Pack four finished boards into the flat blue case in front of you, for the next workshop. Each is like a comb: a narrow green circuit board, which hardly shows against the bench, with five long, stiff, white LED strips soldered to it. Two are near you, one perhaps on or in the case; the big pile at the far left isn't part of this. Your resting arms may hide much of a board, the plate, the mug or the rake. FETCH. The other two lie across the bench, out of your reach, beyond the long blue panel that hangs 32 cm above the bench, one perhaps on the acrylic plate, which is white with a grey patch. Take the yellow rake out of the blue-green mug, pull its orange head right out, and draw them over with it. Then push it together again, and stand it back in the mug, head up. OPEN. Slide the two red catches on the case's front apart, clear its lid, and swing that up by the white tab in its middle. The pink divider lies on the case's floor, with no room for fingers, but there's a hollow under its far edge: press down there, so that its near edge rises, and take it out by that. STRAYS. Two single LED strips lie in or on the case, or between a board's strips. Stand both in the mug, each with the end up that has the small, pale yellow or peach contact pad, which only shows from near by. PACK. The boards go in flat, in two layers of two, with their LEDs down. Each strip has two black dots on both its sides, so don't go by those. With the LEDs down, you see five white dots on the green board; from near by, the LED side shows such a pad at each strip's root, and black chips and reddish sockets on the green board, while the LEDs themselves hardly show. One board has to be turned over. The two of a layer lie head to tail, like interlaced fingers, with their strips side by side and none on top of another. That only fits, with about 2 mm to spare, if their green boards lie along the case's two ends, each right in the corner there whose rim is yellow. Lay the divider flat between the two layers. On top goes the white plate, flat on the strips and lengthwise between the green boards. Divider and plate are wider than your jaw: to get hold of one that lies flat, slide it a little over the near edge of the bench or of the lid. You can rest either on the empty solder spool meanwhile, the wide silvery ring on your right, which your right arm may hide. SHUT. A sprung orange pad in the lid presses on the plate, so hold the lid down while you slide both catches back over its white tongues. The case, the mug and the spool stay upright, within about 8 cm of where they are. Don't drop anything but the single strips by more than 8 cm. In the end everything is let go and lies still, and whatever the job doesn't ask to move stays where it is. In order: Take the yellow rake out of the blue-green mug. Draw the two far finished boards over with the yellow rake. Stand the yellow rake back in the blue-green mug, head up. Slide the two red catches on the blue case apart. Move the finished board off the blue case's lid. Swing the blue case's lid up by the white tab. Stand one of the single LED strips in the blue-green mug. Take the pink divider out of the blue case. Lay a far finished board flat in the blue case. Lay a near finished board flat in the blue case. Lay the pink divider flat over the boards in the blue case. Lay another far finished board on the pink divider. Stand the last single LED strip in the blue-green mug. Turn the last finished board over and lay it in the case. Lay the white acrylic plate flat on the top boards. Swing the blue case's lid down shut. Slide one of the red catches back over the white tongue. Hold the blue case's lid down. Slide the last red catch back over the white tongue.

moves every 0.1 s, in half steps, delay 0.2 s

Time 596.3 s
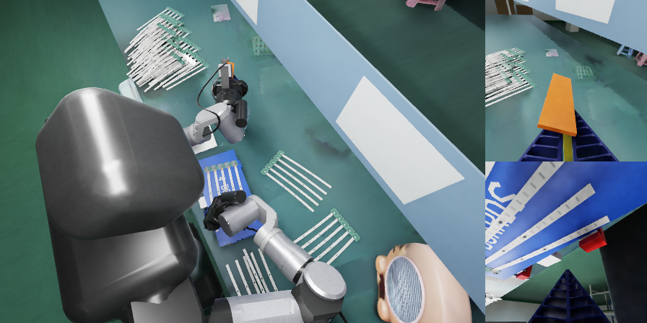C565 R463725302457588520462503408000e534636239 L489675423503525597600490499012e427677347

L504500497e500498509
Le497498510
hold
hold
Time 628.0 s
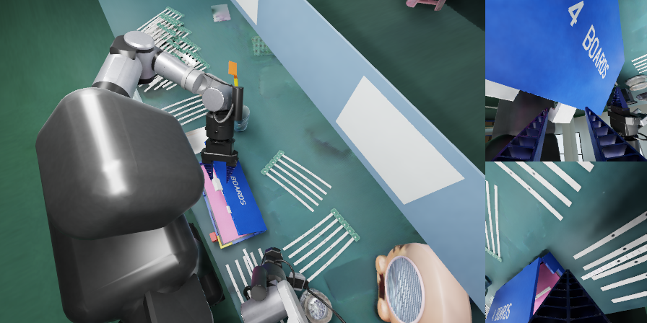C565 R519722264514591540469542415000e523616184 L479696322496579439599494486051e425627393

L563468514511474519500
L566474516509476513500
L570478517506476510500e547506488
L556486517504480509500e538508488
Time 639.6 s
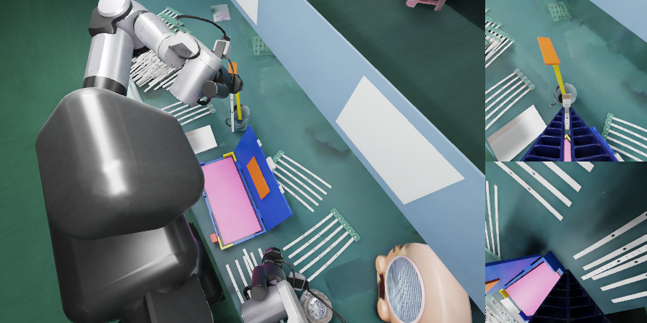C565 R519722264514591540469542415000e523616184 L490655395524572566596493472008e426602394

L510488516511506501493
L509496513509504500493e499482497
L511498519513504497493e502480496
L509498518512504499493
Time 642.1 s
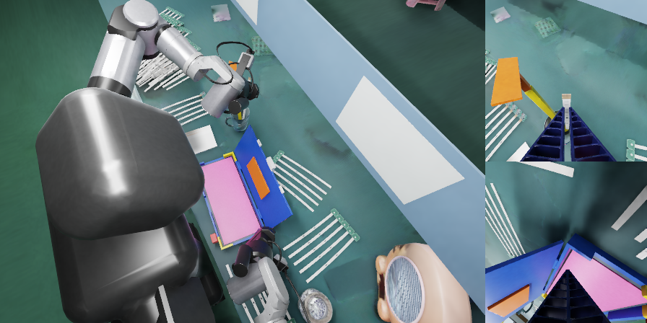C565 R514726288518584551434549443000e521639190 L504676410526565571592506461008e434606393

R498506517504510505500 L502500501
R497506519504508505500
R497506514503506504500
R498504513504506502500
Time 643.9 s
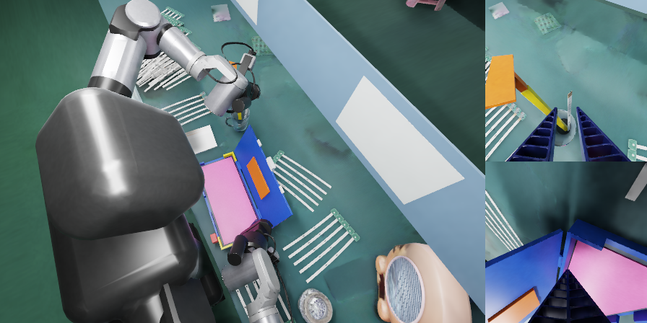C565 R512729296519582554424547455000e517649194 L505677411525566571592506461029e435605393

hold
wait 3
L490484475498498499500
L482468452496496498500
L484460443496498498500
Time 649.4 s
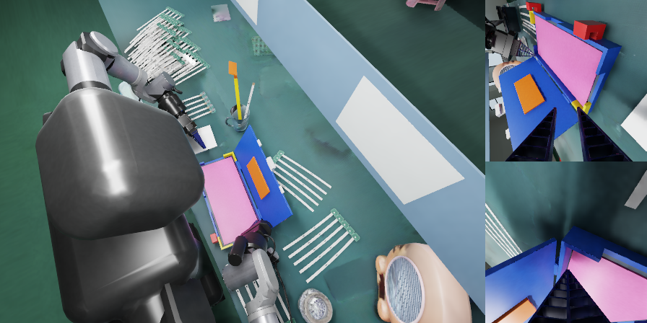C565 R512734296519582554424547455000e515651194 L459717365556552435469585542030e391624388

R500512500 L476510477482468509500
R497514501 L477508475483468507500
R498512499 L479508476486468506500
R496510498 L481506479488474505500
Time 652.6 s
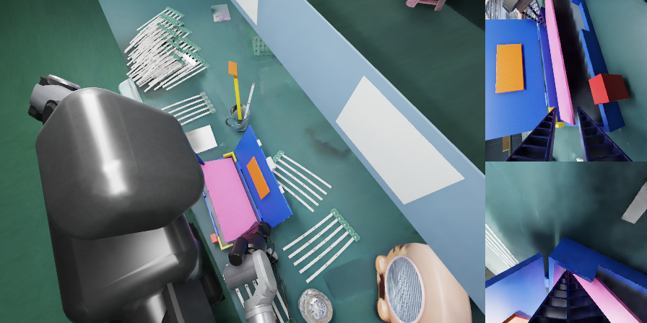C565 R512739296519582554424547455000e513654195 L458727350579548460447585497030e367638362

L506508496
L505508498
L503506499e499510493
L500504500e497506492
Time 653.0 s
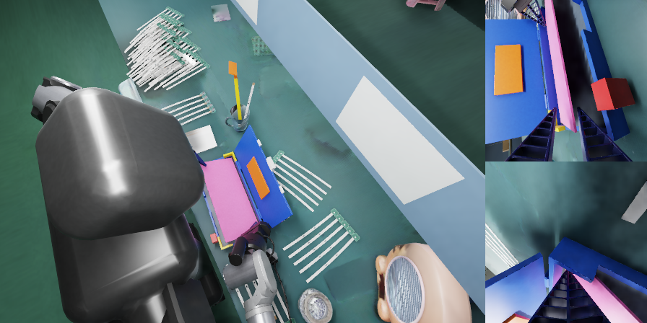C565 R512739296519582554424547455000e513654195 L460728349579547460447585496030e367639362

hold
hold
hold
L497502501500500500471
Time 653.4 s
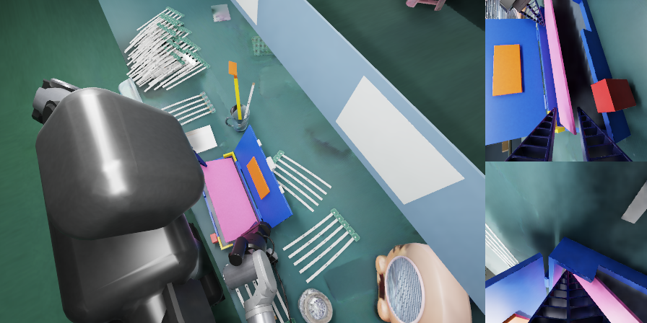C565 R512739296519582554424547455000e513654195 L460728348579548460447585496030e367640362

L498502499500500500471
L500500500500500500484
L500500500500500500492
L500500500500500500492
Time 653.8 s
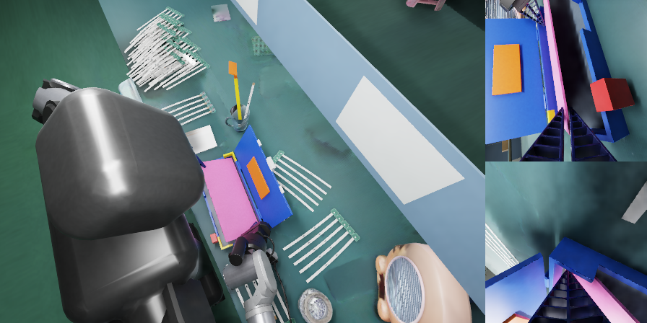C565 R512739296519582554424547455000e513654195 L460728349579548460447585496009e367640362

L500500500500500500492
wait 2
R501470494
R503440490
R511420496
R509446505505498498500
R519472480e496472469 L500486500
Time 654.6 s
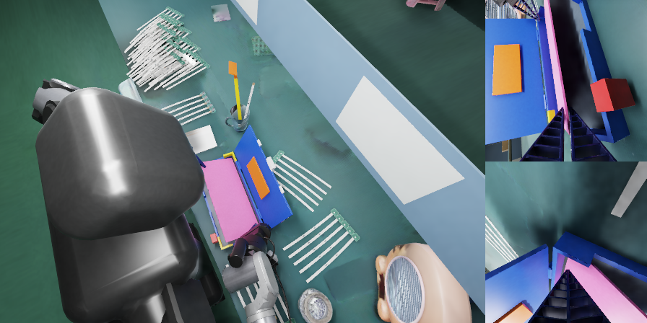C565 R511733293518583552424546454000e514650192 L460728349579547460447585496009e367640362

R529480452e490456453 L501470498
R535482439 L503464499
R523484464 L501476498
R536490478504514502500 L504466497
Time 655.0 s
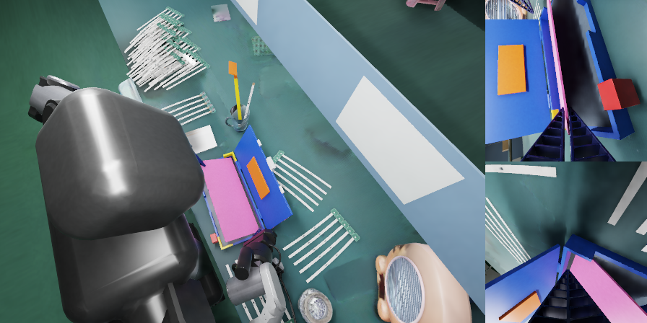C565 R515728286518582554424546455000e515643186 L460724349579548461447585496007e366637362

R553492480505526507500 L505452496
R563500483503534508500 L507436495
R561502495504536509500 L505430494
R550500503505530507500 L494428499498498499500
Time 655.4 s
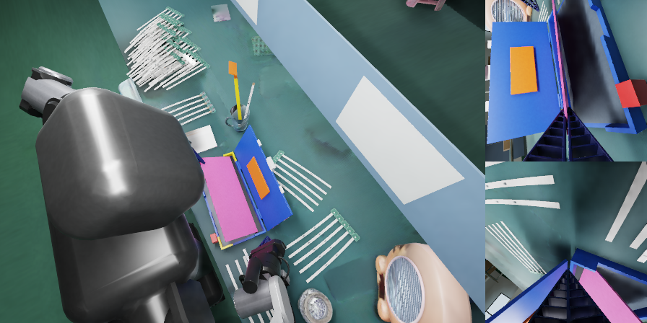C565 R523727280521583552416543466000e513637181 L461716348579548461447585496004e364630363

R548498502504526506500 L483430507498496499500
R541498503504522506500 L480434508498496499498e473448469
R541498503504522505500e492518503 L470452523496490498498e467466450
R542498506504522505500e489520504 L457468541496482498498
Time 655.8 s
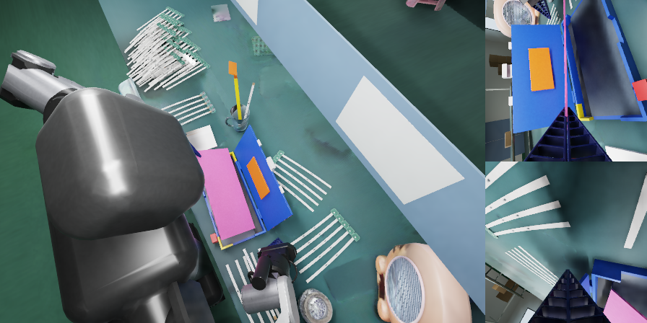C565 R532728279526584548408537486000e512640181 L459702349579548462447584495003e361618362

R541498503504522506500 L450478551498478499498
R530494502502514501500 L468486533498486499498
R529494504502514501500 L468486533498488499498
R535496506504520505500 L460480543496484498498
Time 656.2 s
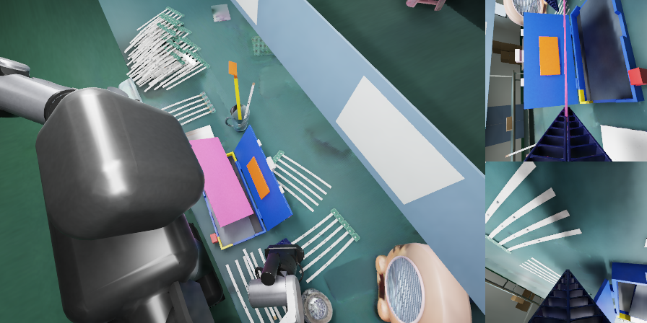C565 R539729278529584545405532501000e511643182 L451696356584546470449585487003e355612352

R543496504504524505500 L450480551497480501498e482496444
R531494505504514502500 L468486533498486499498e486506453
R529494506504514502500 L470484536498486499498
R538496506504520505500 L462478544496482498498
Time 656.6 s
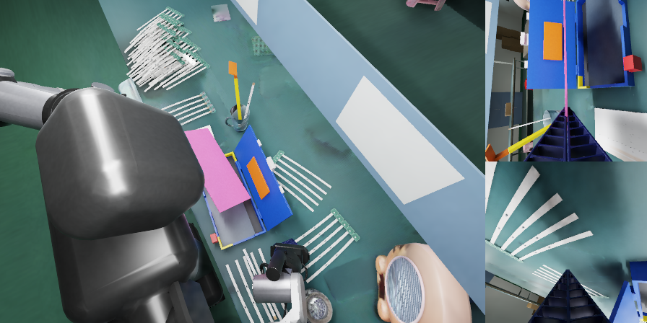C565 R544730278531585542405528515000e511645184 L443693364586545479451584480003e352610344

R542496506504522506500 L451478552498480499498e492498458
R532494503502514501500 L468486533498486499498e493508465
R531492505502514501500 L467484535498486499498
R536496505504520505500 L457478541496484498498
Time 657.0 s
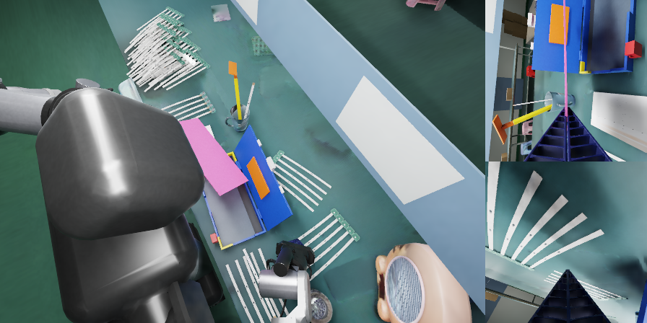C565 R549731278533586539407523527000e511647186 L435689372589545488454584472003e351610337

R544494507504522505500 L448478550497480501498
R532494503501514503500 L466486532498486499498e497512471
R533492506504514502500e496516512 L468484533498488499498e496520469
R538496506504520505500e496520516 L461476545499482497498
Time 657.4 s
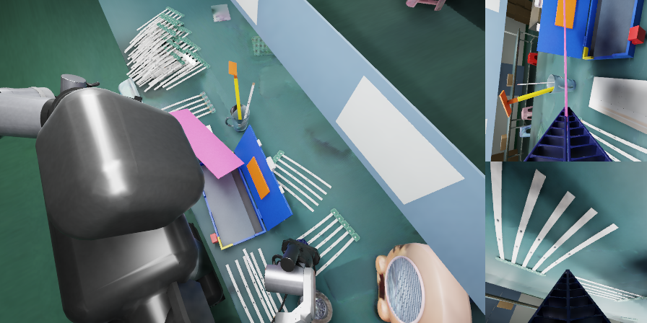C565 R555732278533587536410518540000e512649188 L426686380589545497457584465003e350609333

R542498501504524506500 L453476552500480500498
R532494503502514501500 L468486531498488499498
R531492505502514501500 L476486539498486499498e499514488
R537494503504520505500 L475480557498480499498e499518488
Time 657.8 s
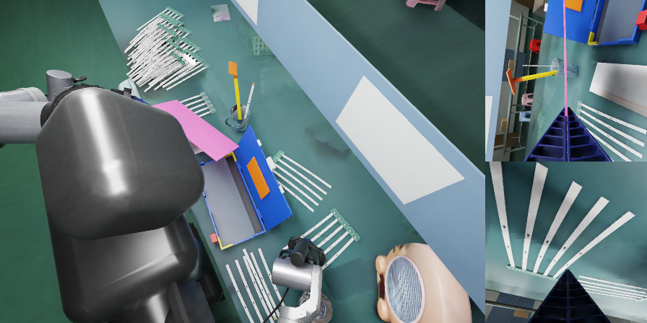C565 R560732278534588533415513551000e512652191 L418682388589544507462583460003e350610328

R545492505504524505500 L473476567501478498498
R532494503501516503500 L483484543500486500498
R530492506504514502500 L492486543498486499498
R534494504503516504500 L496484552498484499498e499514502
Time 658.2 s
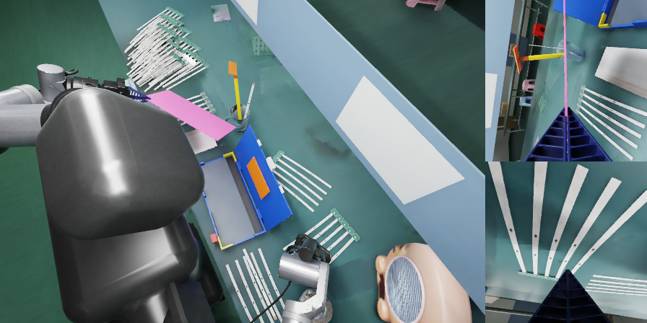C565 R566733278534589529423509563000e513654195 L413679398588545518467583454003e350612327

R534494504503516504500 L497486550500484500498e500518500
R529492504504514502500 L501486543501486498498
R523492503502510501500 L502488532501490498498
R518492505 L504490518
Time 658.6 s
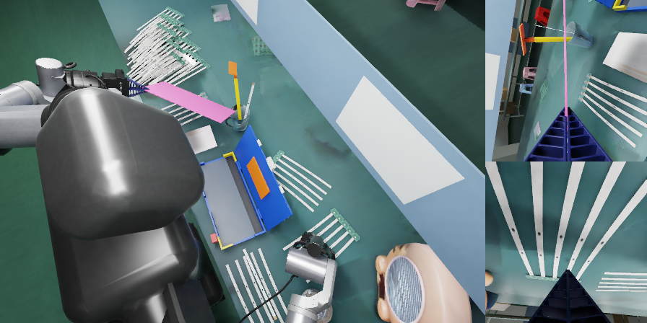C565 R570734278533590527430505571000e514655198 L411677408585546527472582450003e350613328

R521492506503508499500e498510513 L504494505
R525494504504512502500e499512515 L504496500
R524494501502512501500 L504496502
R524492501502510501500 L504496502e500514496
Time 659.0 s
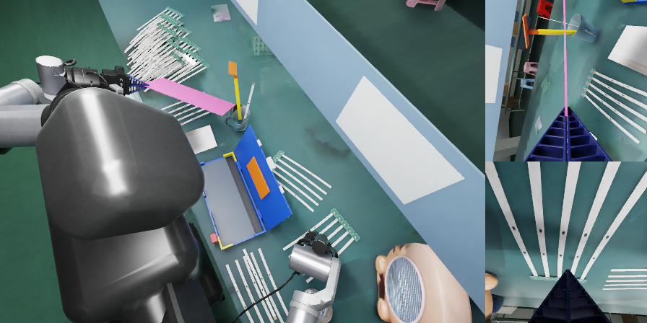C565 R573734278533591525434503575000e515656201 L411676411584545530474582449003e350614328

R521490506502508501500 L504496500e500516496
R521492502502508501500
R520492505503508499500
R521492504503508499500
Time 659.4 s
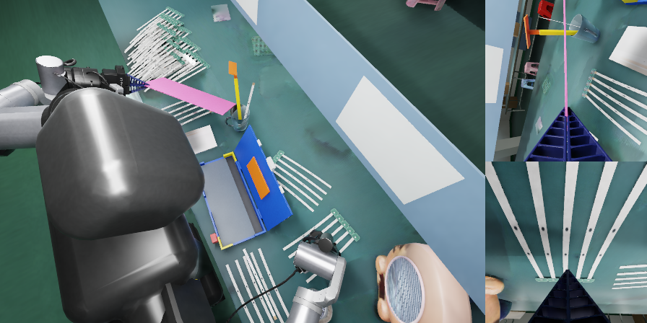C565 R576734278532592524439501579000e515657203 L412676411584545530475582449003e350615328

R513492505
R513492502
R510492503
R509490505
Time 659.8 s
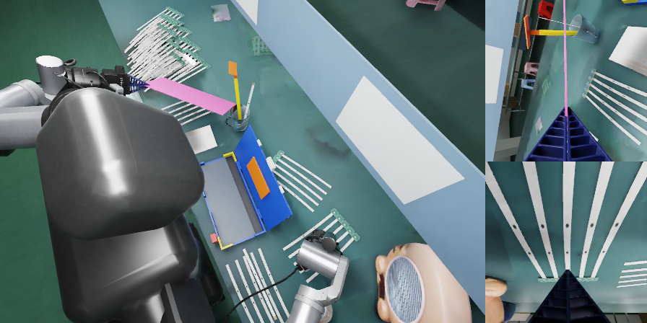C565 R577734278532592523442500582000e516657204 L412676411584545530475582449003e350615328

R509490505
R507490504
R505494503
R504496502
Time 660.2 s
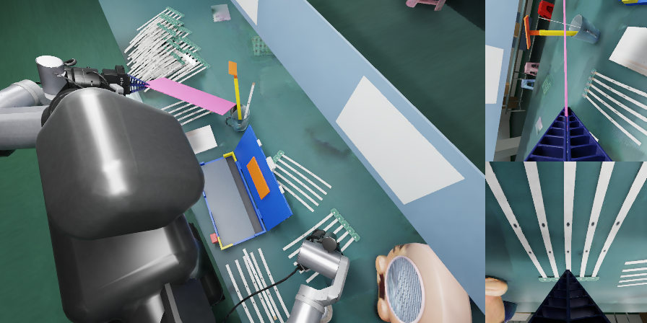C565 R578734278532592523442500582000e516657204 L412676411584545530475582449003e350615328

R504496500
R503498499
hold
hold
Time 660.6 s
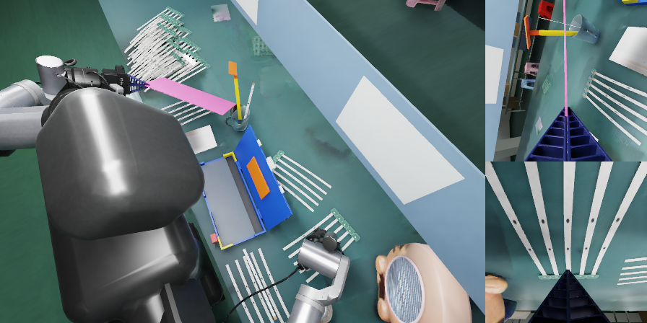C565 R578733278533591523442500582000e516657205 L412676411584545530475582449003e350615328

hold
R499516502500500500526
R500528504500500500526
R496532503497498501518
R498526499
R499520502
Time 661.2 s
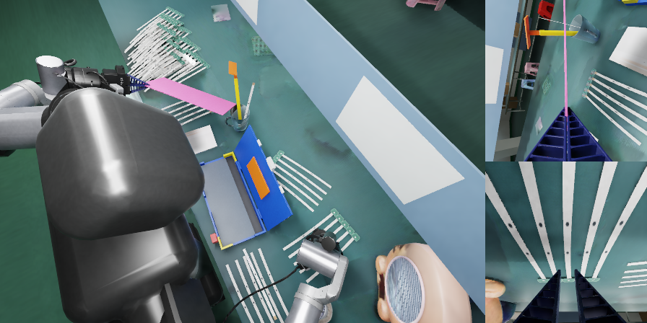C565 R579736279533591523442500582023e516658206 L412676411584545530475582449003e350615328

R497516501
R497514501
R497512501
R497512501
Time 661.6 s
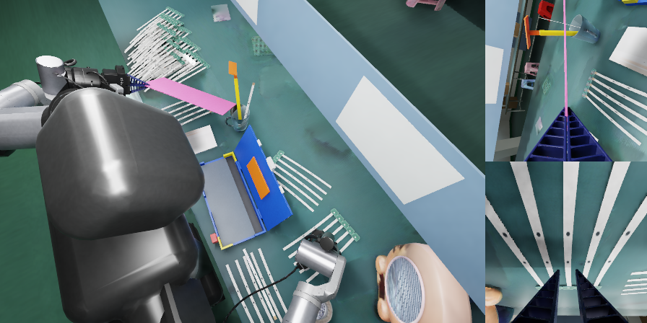C565 R579740279533591523442501581025e515659207 L412676411584545530475582449003e350615328

R498514499
R498514499
R498508499
R496506500
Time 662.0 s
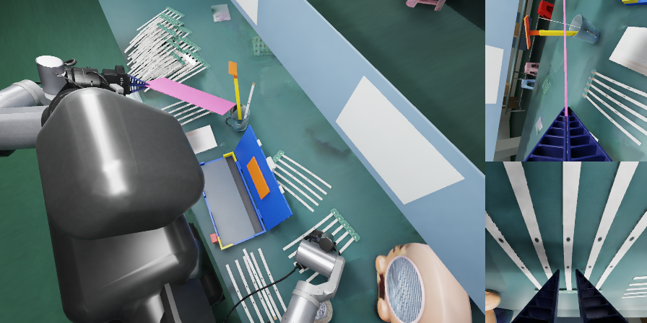C565 R579742279533591523442501581025e515660208 L412676411584545530475582449003e350615328

R496506498
R496506498
R495506497
R495506497
R495506497
R495506497
R495504497
R496504498
R496506498
R495506497
R495504497
R495506497
R495508497
R495508497
R495508497
R495508497
R495508497
R495508497
R493508496
R493508496
R493508496
R493508496
R493508496
R493508496
R493508496
R493508496
R493506496499500502475
R493502496499500502475
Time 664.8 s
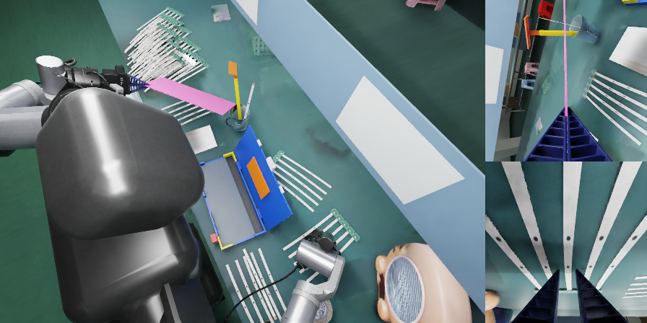C565 R579742279534591524442501581025e515660208 L412675411584545530475582449003e350615328

R495502493499502502487
R496502494499502502491
R498482495499500502491
R498462495500500500491
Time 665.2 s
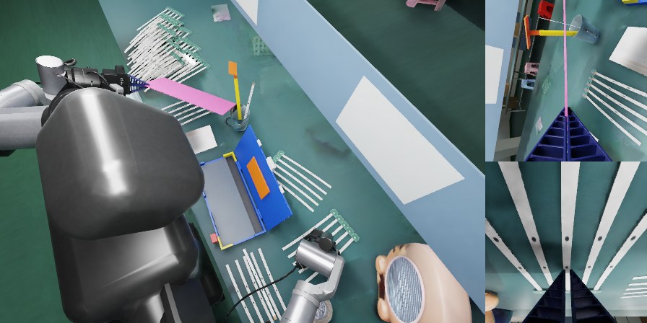C565 R579742280533591524442500581009e515660208 L412675411584545530475582449003e350615328

R498426504501494498491
R491406509502488501491
R488390514506480501491
R482386513510472503491e511464465
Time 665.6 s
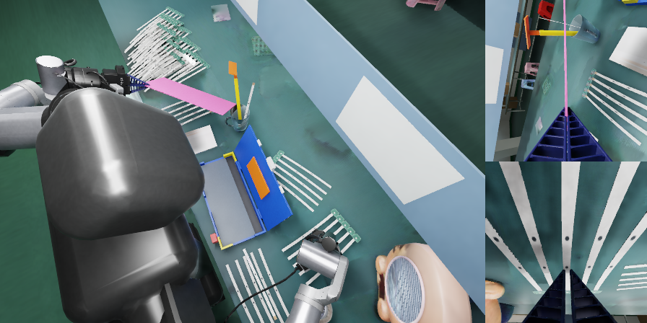C565 R577733278531592524440500580009e516656204 L412675411584545530475582449003e350615328

R485386512509470505491e512464472
R488386510508472506491
R485386512507472504491
R478388516508470502491
